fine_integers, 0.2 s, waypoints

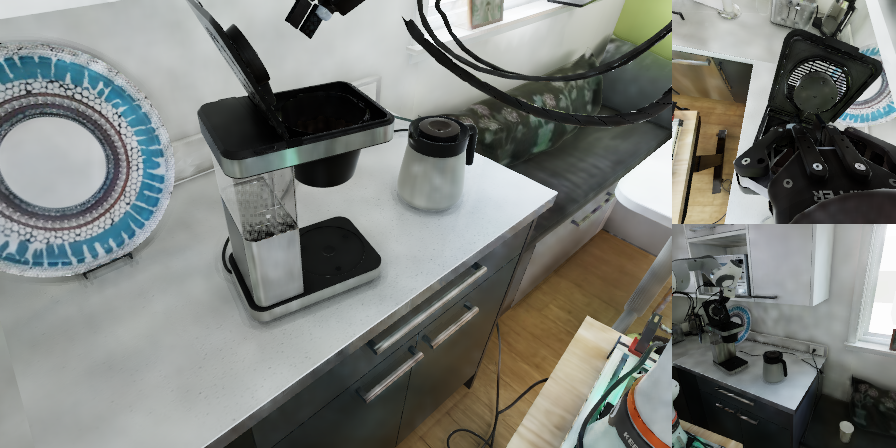R 568 104 656, 17 63 -76, 98 -4 19, 24. Camera 127 490 810, 54 -54 -64, -71 -70 0
56783,10370,65568,-18597,-19084,-8669,2380

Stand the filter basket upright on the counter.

52513,6155,61568,-18068,-23374,-6072,2313
